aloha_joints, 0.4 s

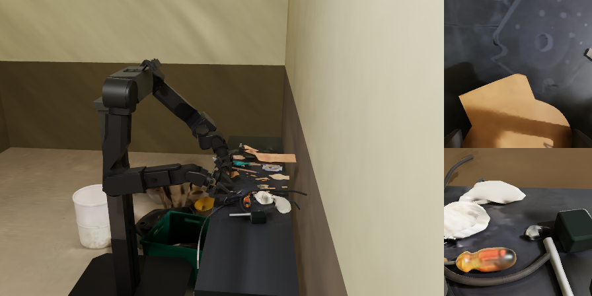R joints 4 6 -1 -104 -5 0 32, 441 -241 90, 93 -2 -38, -1 -100 3, 99. L joints 44 -10 -80 92 37 79 -78, 419 9 56, 34 1 -94, 2 -100 0, 73. Camera 539 -1710 803, -8 94 -34, 100 9 0
[0.768, -0.180, -1.388, 1.613, 0.650, 1.374, -1.370, 0.73, 0.075, 0.101, -0.025, -1.818, -0.080, 0.007, 0.558, 0.99]

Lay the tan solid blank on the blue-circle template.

[0.775, -0.184, -1.393, 1.621, 0.646, 1.373, -1.366, 0.68, 0.075, 0.101, -0.025, -1.818, -0.080, 0.007, 0.558, 0.99]
